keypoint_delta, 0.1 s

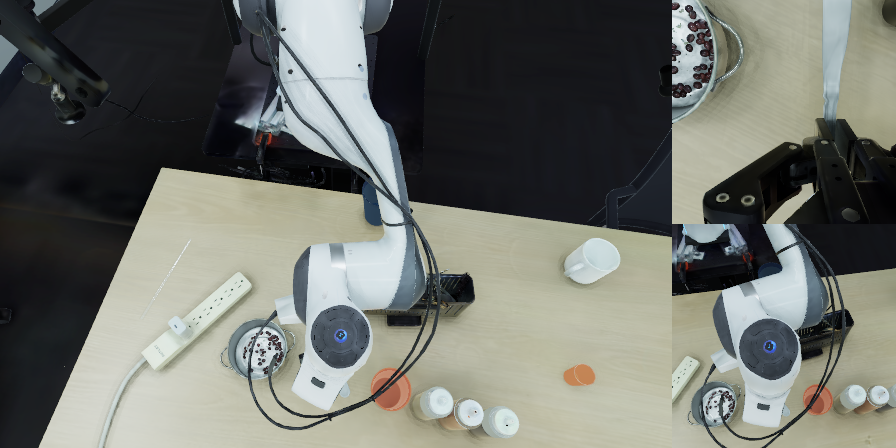R -4 816 139, -3 99 11, 96 0 28, 11. Camera 893, 0 89 46, 100 0 0

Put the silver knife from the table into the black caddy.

R500495500511500503491499497
